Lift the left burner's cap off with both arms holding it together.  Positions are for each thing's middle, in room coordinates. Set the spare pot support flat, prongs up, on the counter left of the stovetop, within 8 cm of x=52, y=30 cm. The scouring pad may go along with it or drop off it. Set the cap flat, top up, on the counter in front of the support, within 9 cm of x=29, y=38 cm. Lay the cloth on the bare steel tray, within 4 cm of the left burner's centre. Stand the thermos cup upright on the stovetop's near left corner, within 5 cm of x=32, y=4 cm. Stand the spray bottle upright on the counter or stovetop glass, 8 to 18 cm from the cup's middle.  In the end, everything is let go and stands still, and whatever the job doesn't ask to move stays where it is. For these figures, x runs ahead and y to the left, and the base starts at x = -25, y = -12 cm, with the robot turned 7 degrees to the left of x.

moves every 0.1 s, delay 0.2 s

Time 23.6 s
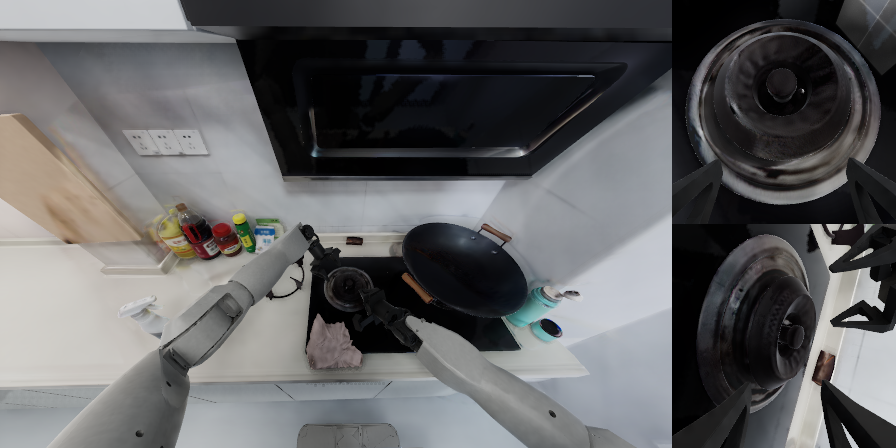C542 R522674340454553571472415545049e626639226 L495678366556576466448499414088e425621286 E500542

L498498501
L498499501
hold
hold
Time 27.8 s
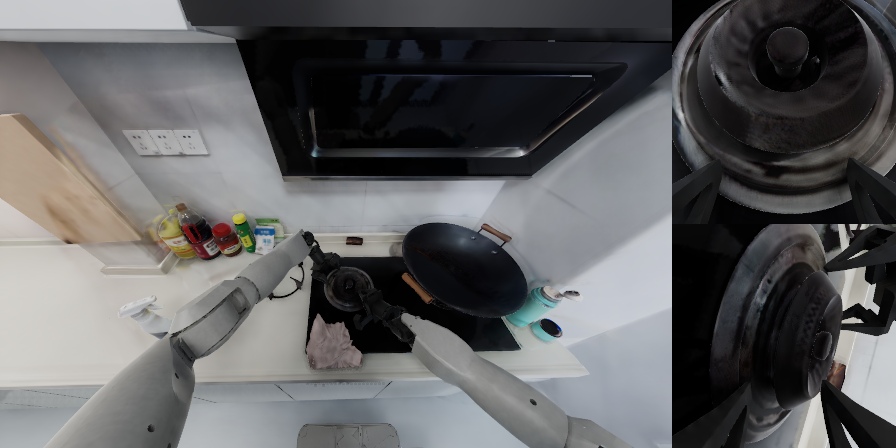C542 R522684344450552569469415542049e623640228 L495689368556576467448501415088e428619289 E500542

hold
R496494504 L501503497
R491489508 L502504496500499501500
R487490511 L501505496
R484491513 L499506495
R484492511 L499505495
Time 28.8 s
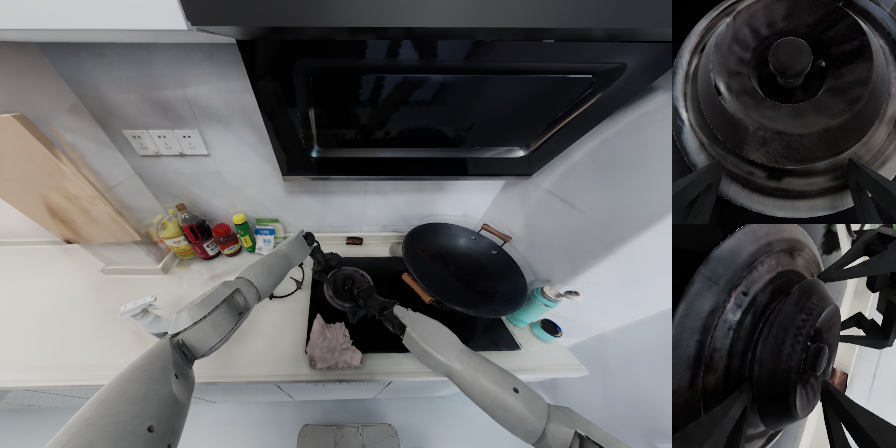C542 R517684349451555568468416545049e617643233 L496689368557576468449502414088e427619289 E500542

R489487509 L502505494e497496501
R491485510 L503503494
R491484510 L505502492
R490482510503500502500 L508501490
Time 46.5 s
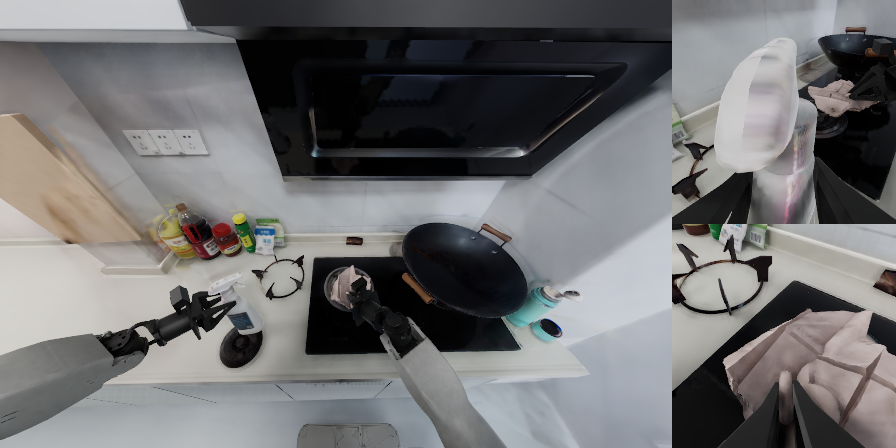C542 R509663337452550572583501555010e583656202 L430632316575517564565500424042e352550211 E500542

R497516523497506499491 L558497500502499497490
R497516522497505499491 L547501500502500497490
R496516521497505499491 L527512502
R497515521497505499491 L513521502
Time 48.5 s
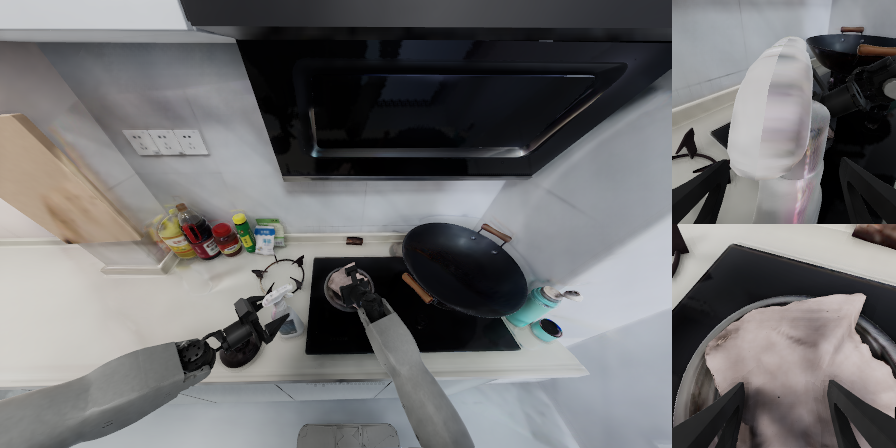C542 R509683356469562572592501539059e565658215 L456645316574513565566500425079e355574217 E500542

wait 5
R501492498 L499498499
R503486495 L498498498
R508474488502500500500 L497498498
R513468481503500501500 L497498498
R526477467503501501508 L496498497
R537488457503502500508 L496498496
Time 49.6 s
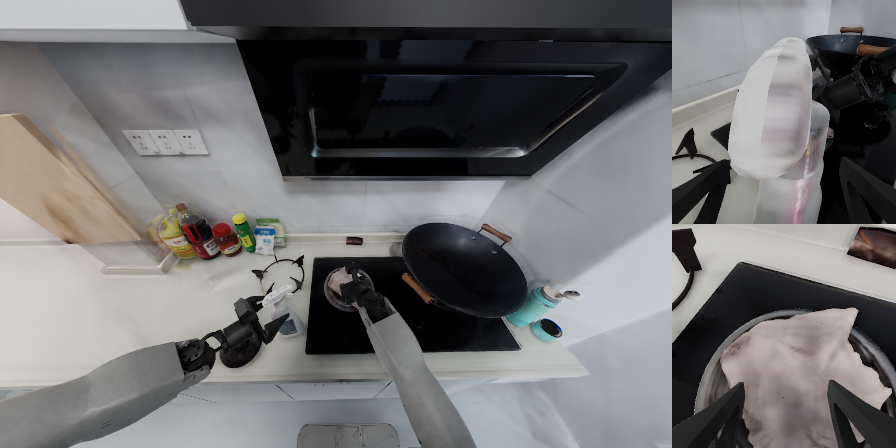C542 R509672352467558574592501539059e567658210 L456644316575513565566500425079e355573217 E500542

R544498446503503500513 L495498495
R545501440503502501509 L494499495
R548499438503503501512e541477427 L493499494
R554498435504503501508e544469422 L493498493
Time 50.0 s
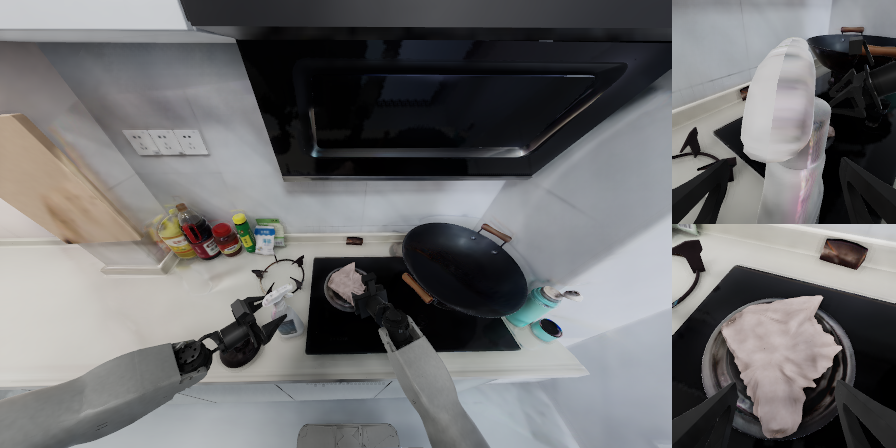C542 R525668334469553579593501536075e577654190 L454644315574513565566500425079e354571216 E500542

R563498435504503501510e545462421 L492497492
R566500438503504500507e542458423 L491497492
R555499449502503500500e534463438 L494498495
R561500450502503500500e534458439 L494498495
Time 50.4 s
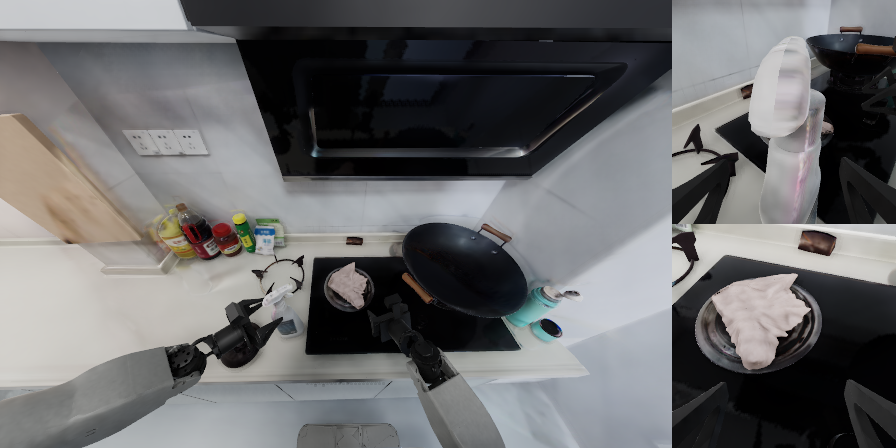C542 R539667321472550582595501532086e587648173 L451644313575513565566501425079e354568215 E500542

R570502451501504500500e533454440 L493497493
R579505456500505499500e530454446 L491497491500499500505
R584506459500506499500e527455451 L490498491499499500505
R586506463499507499500e521458457 L491497491
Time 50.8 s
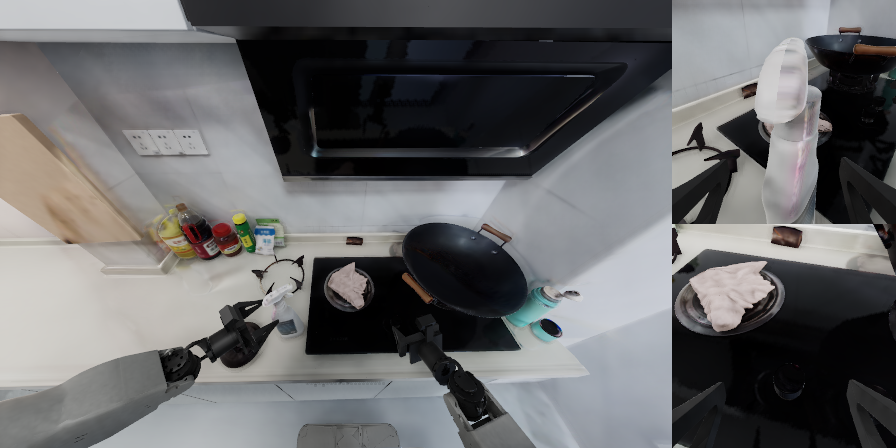C542 R563667307476547585596501527086e596635154 L448643310574513566566500425082e353565214 E500542

R584507466499506499500e514463464 L491497492
R580508470499506499500e507470471 L491497492
R570510474498506500500 L491497491
R562510479498504501500 L491497491
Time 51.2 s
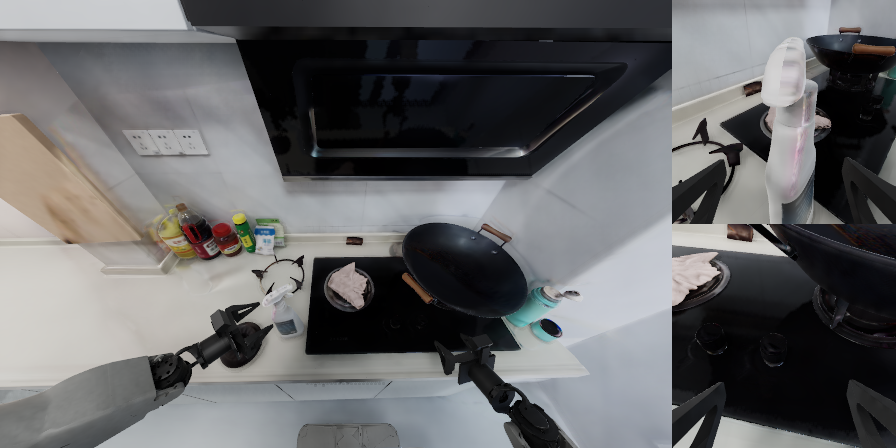C542 R597668296484547587598499518086e601624143 L445643308574513566566500425083e353560213 E500542

R566506485499504500500e494497495 L491497491
R570505490499504499500e492506503 L491497492500500501505
R569507494499505500500 L492497492500500501505
R565506500 L492497493
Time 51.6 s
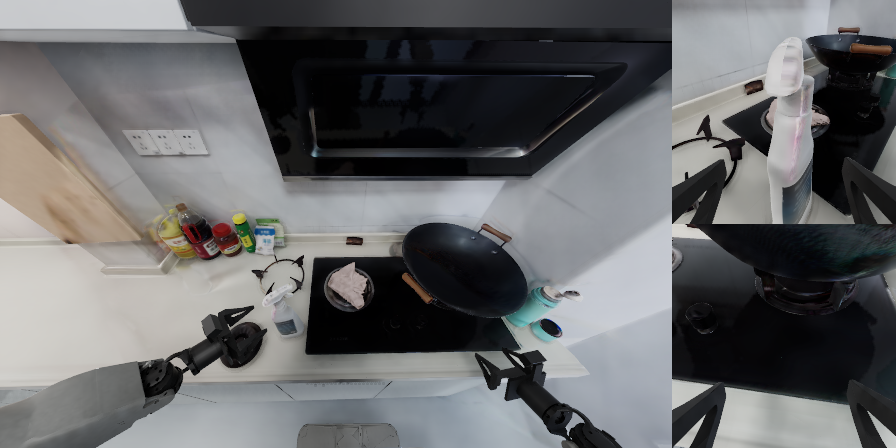C542 R621670291489547587599499513086e603621141 L442642305574513566566500425085e352557212 E500542

R569502505e512515523 L493497493
R573499510501501498500e512520530 L494498493
R571501512501503500500 L494498494
R566504511 L495498495
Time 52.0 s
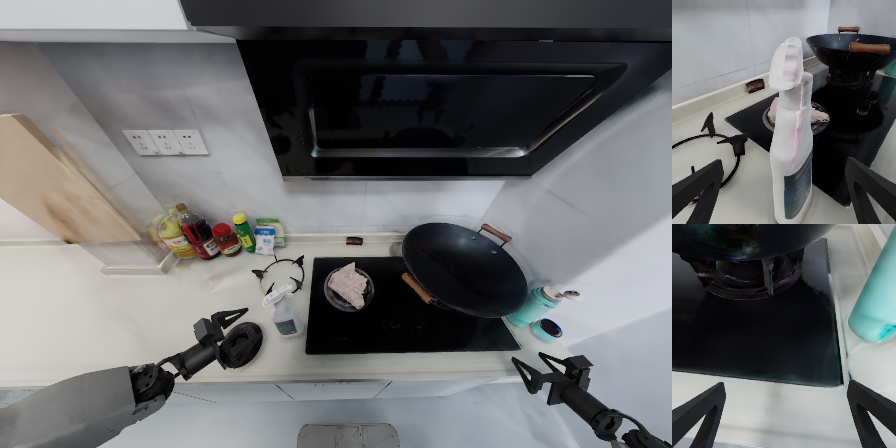C542 R649671292491547588599499511086e608625147 L440642303574513566567501425087e352554211 E500542

R571500511500501499500e530506533 L496497495
R567496510e525507532 L496498496
R553497512 L497498496
R532500508 L497498497
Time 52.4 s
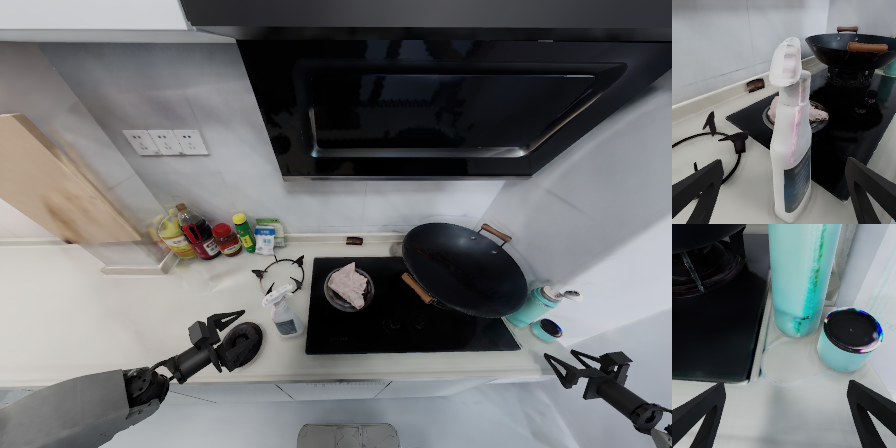C542 R678673295492547588600501509086e617629159 L438641301574513566566501425087e352552211 E500542

R525498506 L497498497
R513497504 L498498497
R505496503 L499499498
R501496502
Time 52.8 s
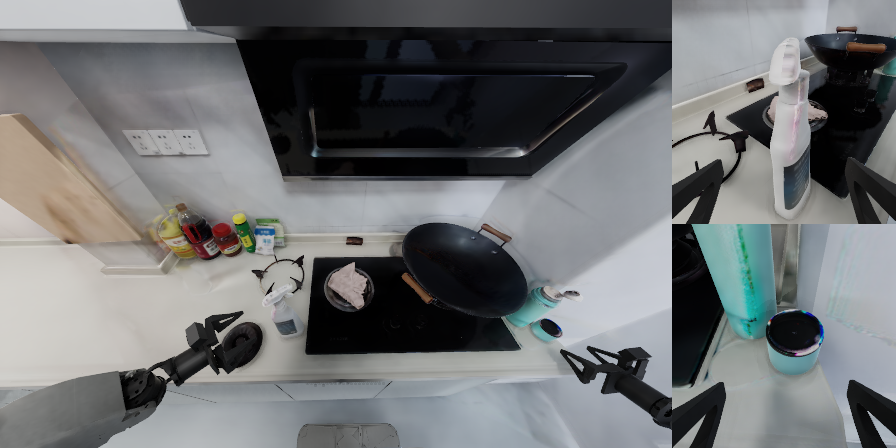C542 R685675296492548587600501509086e621629165 L437641301574514566566501425087e352551211 E500542

R501497502
R501497501
R501497501
R501498500
hold
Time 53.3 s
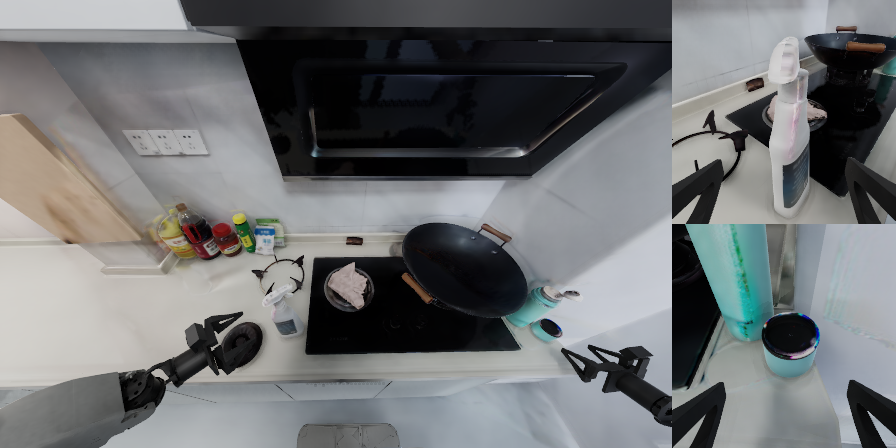C542 R685674296492548588600501509086e622629166 L438641300574514566566501425087e352551211 E500542

hold
R500503506
R500507511
R500516523500501500500
R500523532
R499521533
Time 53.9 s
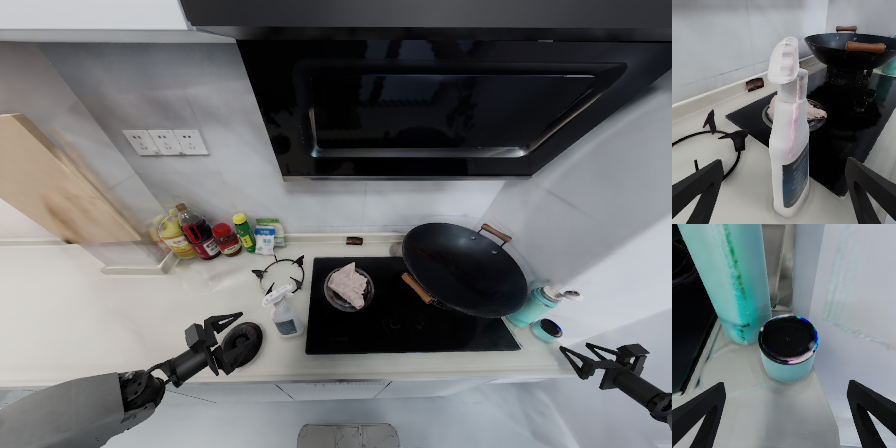C542 R685677300492547588600501509086e623631170 L438641300574514566566501425087e352551211 E500542

R501513530
R502508522
R501507517
R499504509500500499460
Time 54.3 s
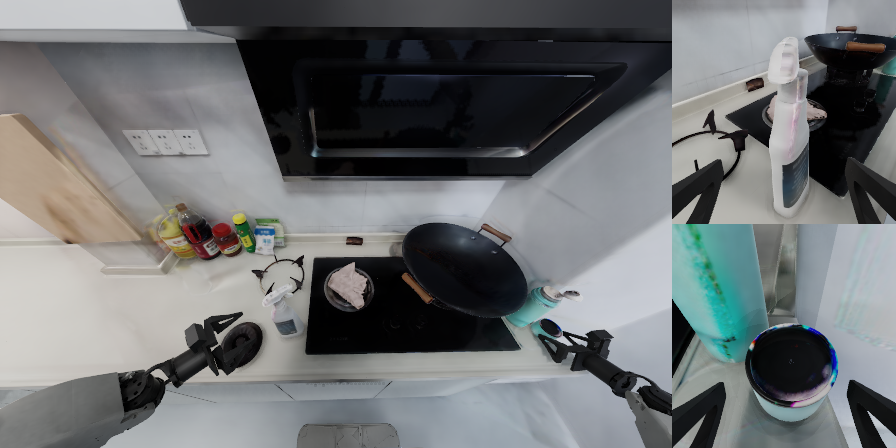C542 R685684311492547588600501508086e624634179 L438641300574514566566501425087e352551211 E500542

R499503503499500499460
R500501500499501500460
R500500499500501500460
R500501499500500500460
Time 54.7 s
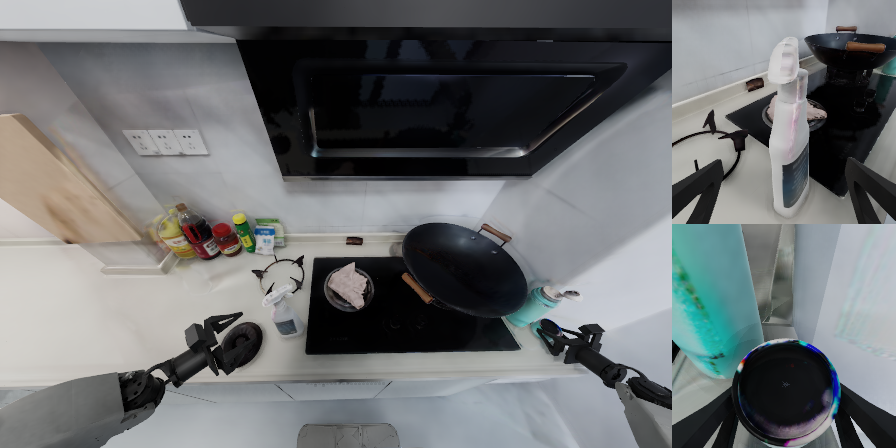C542 R685685314492547588600501508062e624635182 L438641300574514566566501425087e352551211 E500542

R499502499499500500460
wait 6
R499494495
R499488491
R494483478
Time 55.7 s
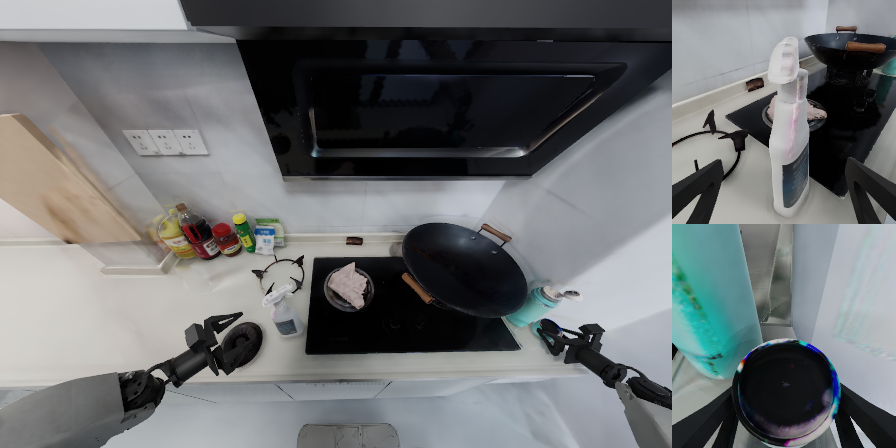C542 R685685314493547588600501508062e624635180 L438641300574514566566501425087e352551211 E500542

R489480466
R473486463500499501490
R460492466
R442494477500498501490
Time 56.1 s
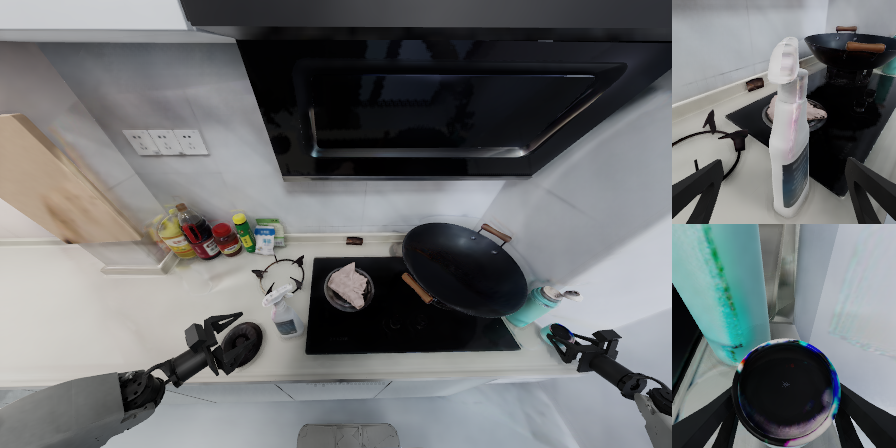C542 R682678304494547588600499508062e620633170 L438641300574514566566501425087e352551211 E500542

R432494486501497501490
R427494492501497501490
R427495492501497502490e454505478
R429493493501497501490e452505481
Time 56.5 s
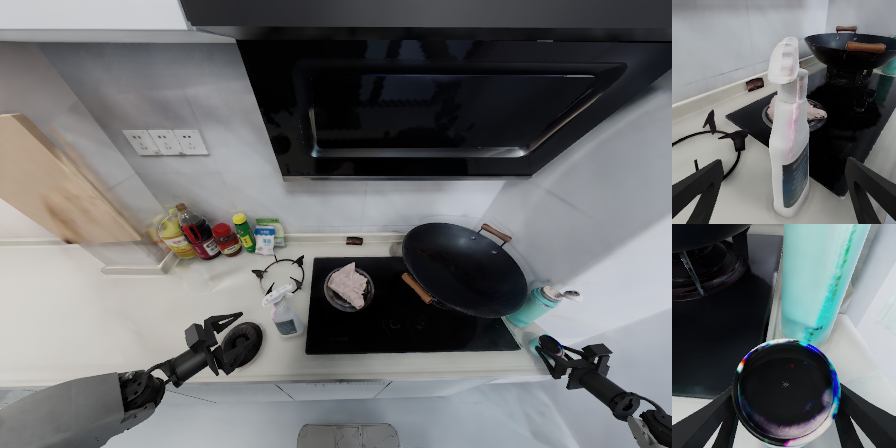C542 R657676298490548587599500511062e608632157 L438641300574514566566501425087e352551211 E500542

R428493493
R426493495501496502490
R428493496500494502490
R432494500500492500490e469499491
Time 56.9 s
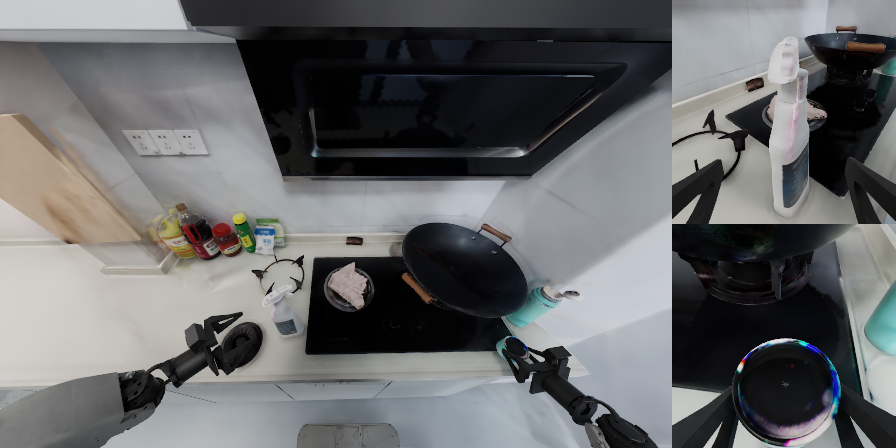C542 R624675295484548587599501517062e591633150 L438641300574514566566501425087e352551211 E500542

R433492503501491500490e470502495
R431493506501491502490
R428493508501488502490
R432492509502487500490
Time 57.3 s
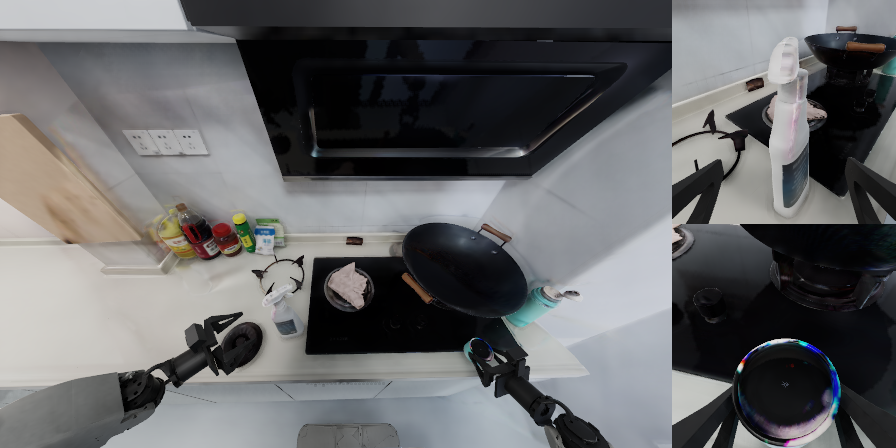C542 R595675296473549583595501530062e583633147 L438641300574514566566501425087e352551211 E500542

R434493510501487500490e497505507
R433492511501486501490e498508512
R431491513502486501490
R433493513502486500490
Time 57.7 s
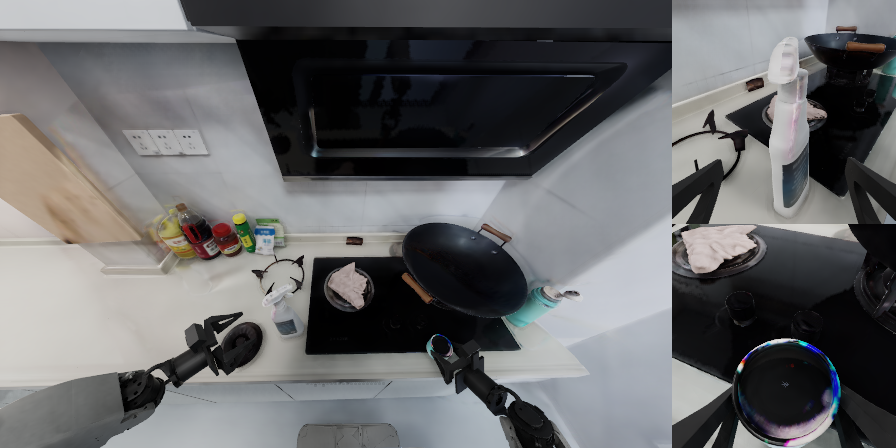C542 R567675298458549577588501547062e581636149 L438641300574514566566501425087e352551211 E500542

R434495513501486500490
R434496513501486501490
R434497513502485501490
R434499513501485500490
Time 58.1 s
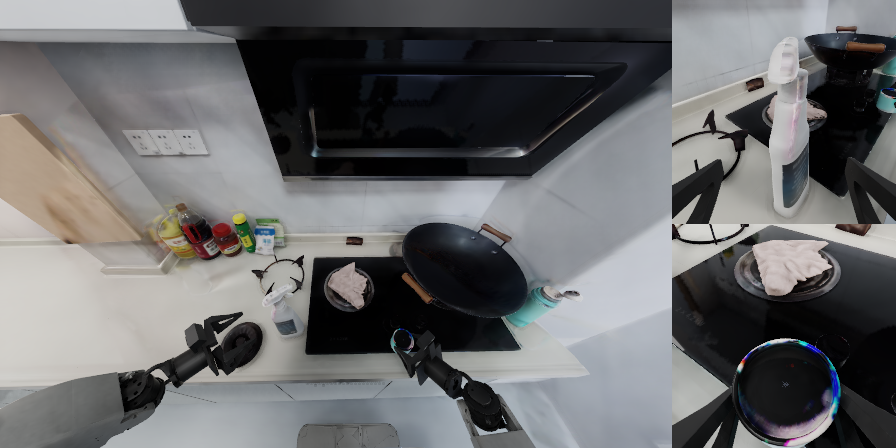C542 R542674302445548569579501562062e581641157 L438641300574514566566501425087e352551211 E500542

R435500515501486500490
R434499516502485501490
R434499516501485501490e495519546
R437500515501486500490
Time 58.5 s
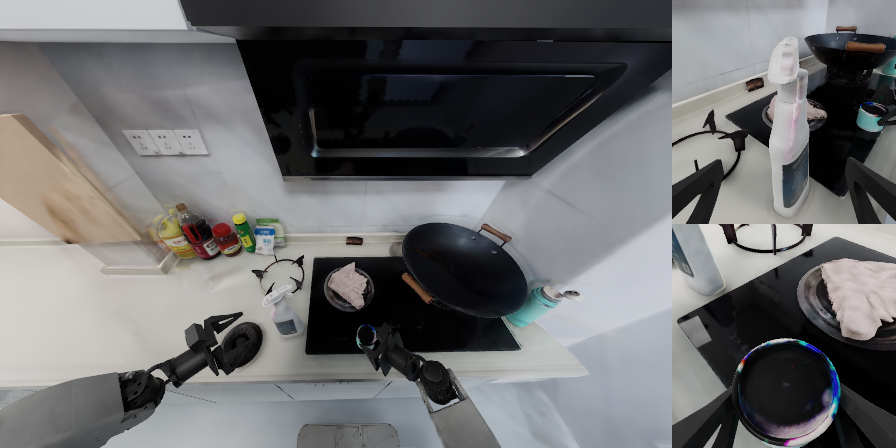C542 R514676305432548555564501577062e580648170 L438641300574514566566501425087e352551211 E500542

R438499515502487500490
R453502514501490501490
R464506511500493502490
R483513507501497501490
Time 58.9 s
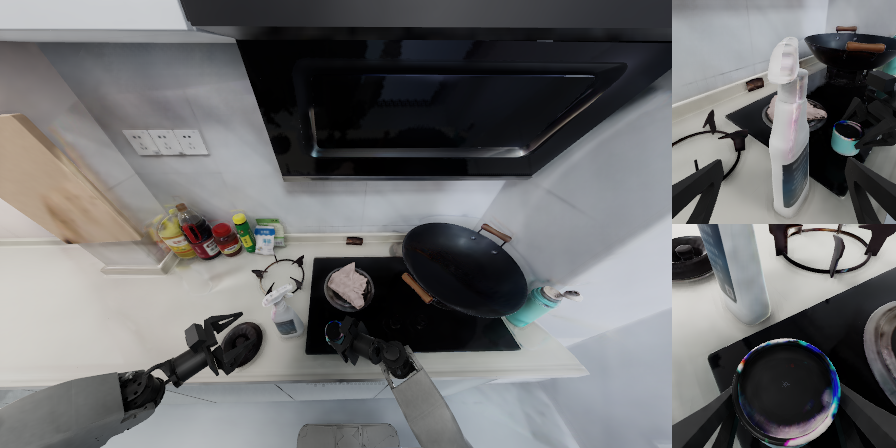C542 R490678309423548542548501588062e577654185 L438641300574514566566501425087e352551211 E500542

R494518503
R498516499
R498510499
R499506499499499500523
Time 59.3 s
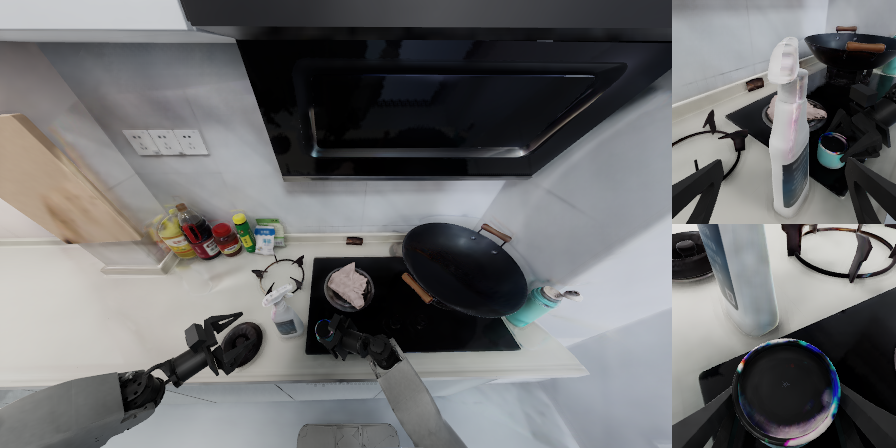C542 R486684311421546541546500589062e574655190 L438641300574514566566501425087e352551211 E500542

R500506499499499499523
R500505498499500499521
R499499499500500501505
R499498498
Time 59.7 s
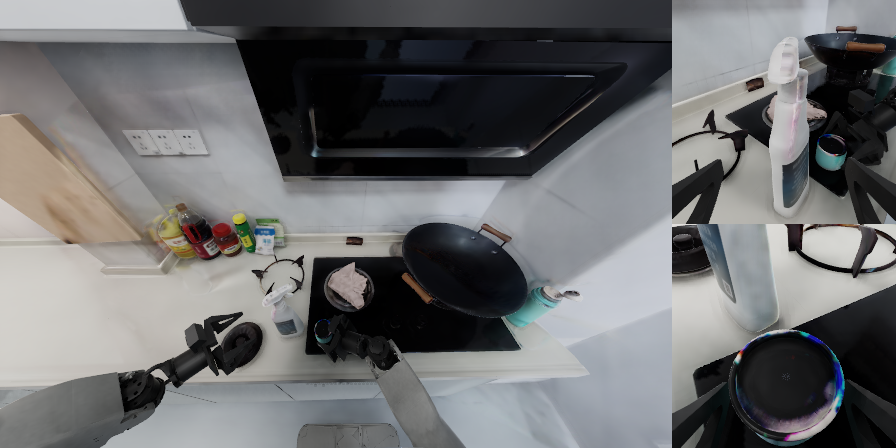C542 R486687311422547540546501589084e574655190 L438641300574514566566501425087e352551211 E500542

R499498499
hold
hold
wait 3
R505495497
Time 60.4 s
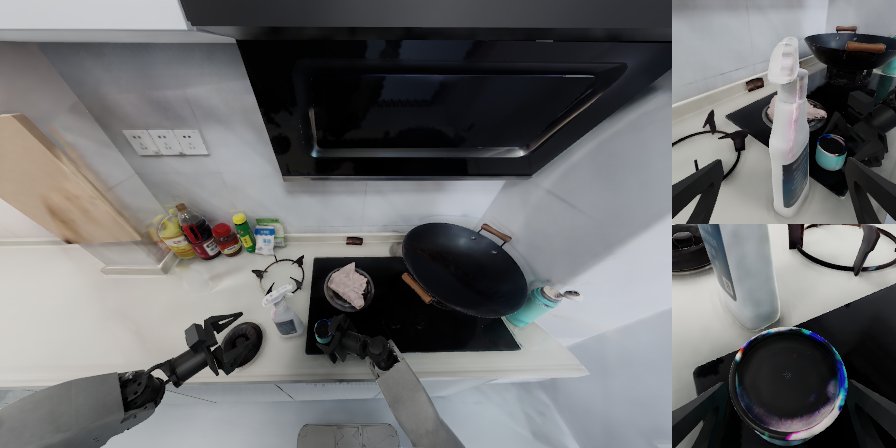C542 R486687311422547540546500589084e574655189 L438641300574514566566501425087e352551211 E500542

R511491495
R521483489
R531479486
R535477483
R533478482
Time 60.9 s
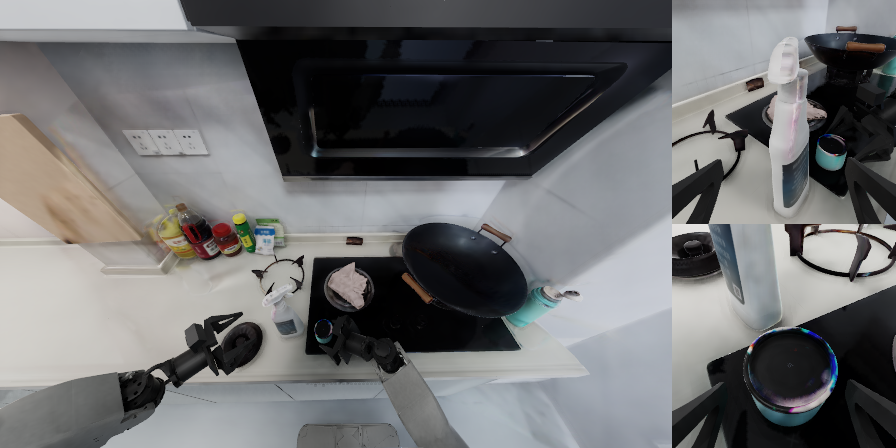C542 R492680308421546541546500589084e578654186 L438641300574514566566501425087e352551211 E500542

R525483486
R517488490
R508494494
R503498497
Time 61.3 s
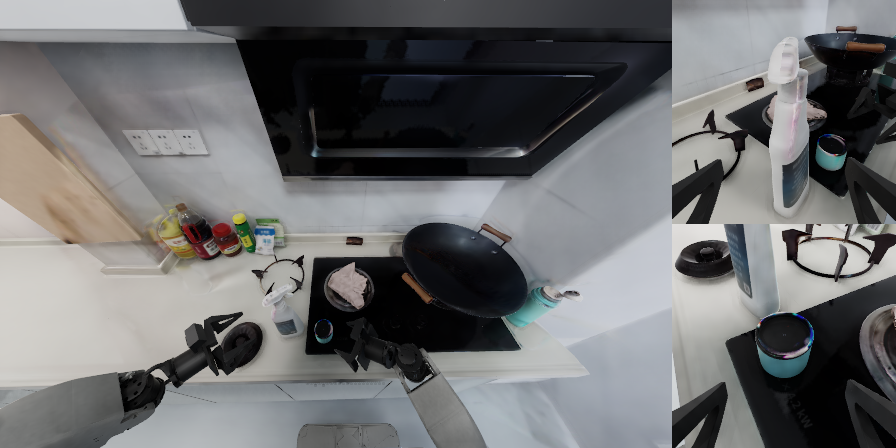C542 R503673303421546541546500589084e586651180 L438641300574514566566501425087e352551211 E500542

hold
hold
hold
hold
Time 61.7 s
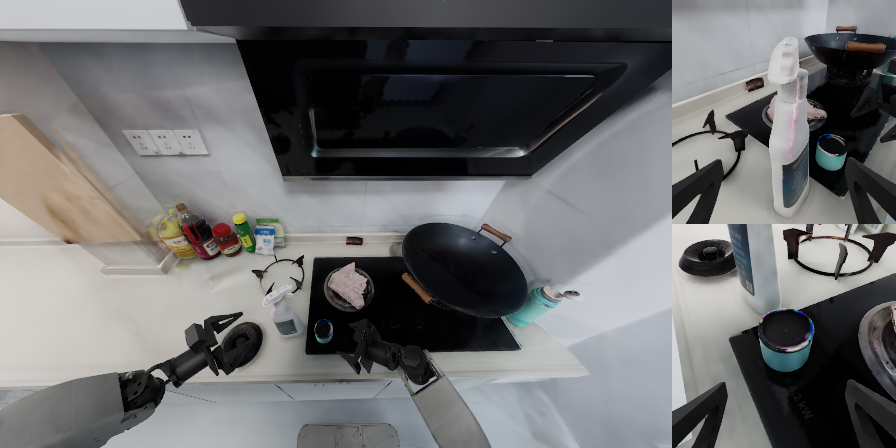C542 R503673302421547540546500589084e587650179 L438641300574514566566501425087e352551211 E500542

hold
hold
hold
hold
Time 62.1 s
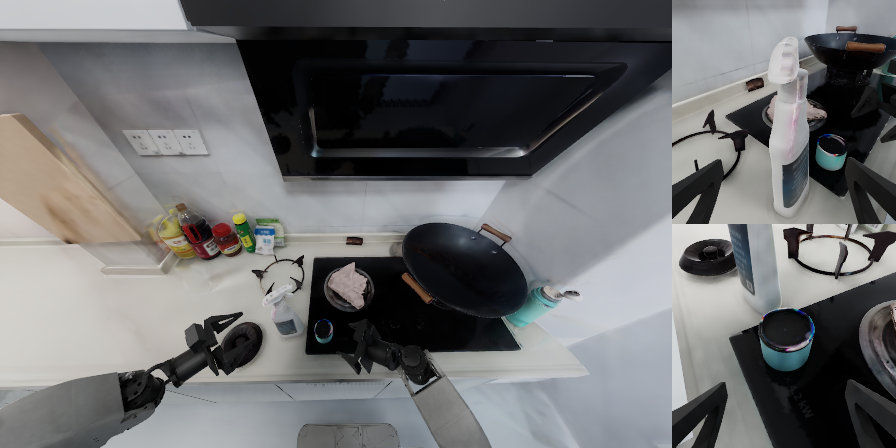C542 R503673302421547540546500589084e587650179 L438641300574514566566501425087e352551211 E500542

hold
hold
hold
hold
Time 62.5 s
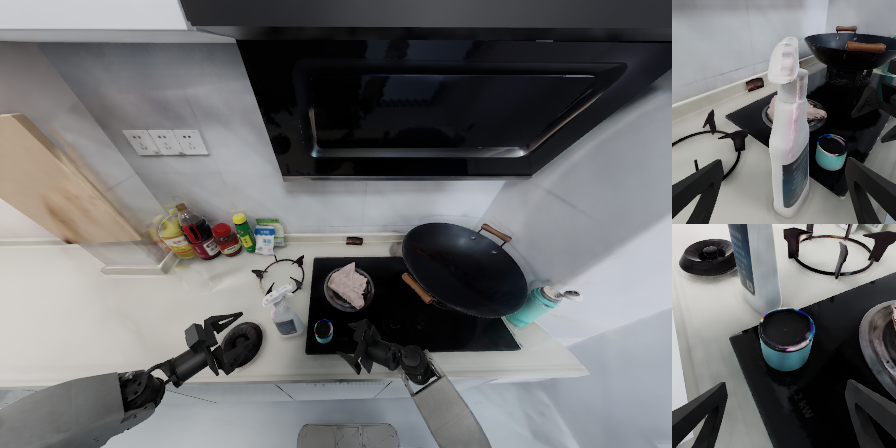C542 R503673302421547540546500589084e587650179 L438641300574514566566501425087e352551211 E500542

hold
hold
hold
hold
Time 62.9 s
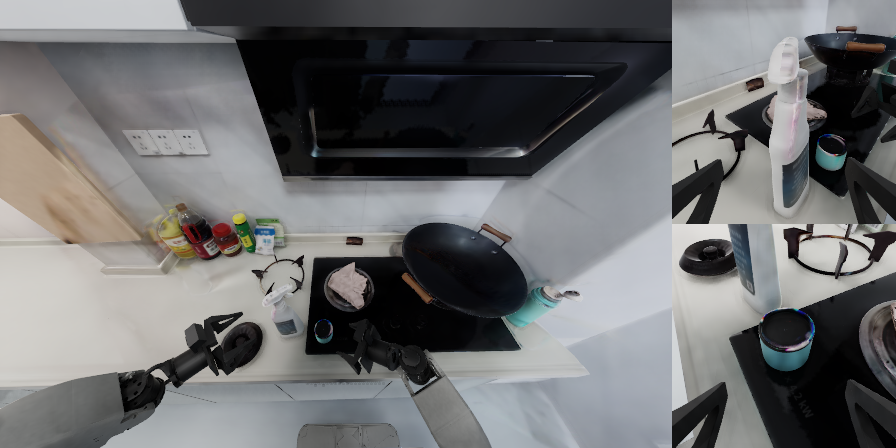C542 R503673302421547540546500589084e587650179 L438641300574514566566501425087e352551211 E500542

hold
hold
hold
hold
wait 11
done
